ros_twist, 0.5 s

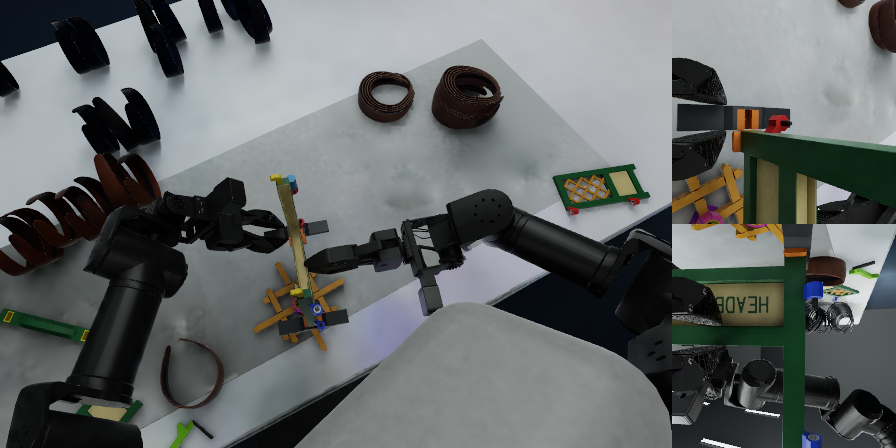R 370 -30 170, 26 97 0, 0 0 100, 20. L 487 -9 79, -16 -69 -71, -97 24 -1, 26. Camera 165 21 872, 34 -17 -93, -44 -90 0

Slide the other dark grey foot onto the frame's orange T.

right_twist: {linear: {x: -0.003, y: 0.001, z: -0.001}, angular: {x: 0.00, y: 0.00, z: 0.00}}
right_gripper: {position: 0.000}
left_twist: {linear: {x: -0.015, y: 0.005, z: -0.002}, angular: {x: 0.00, y: 0.00, z: 0.00}}
left_gripper: {position: 0.000}
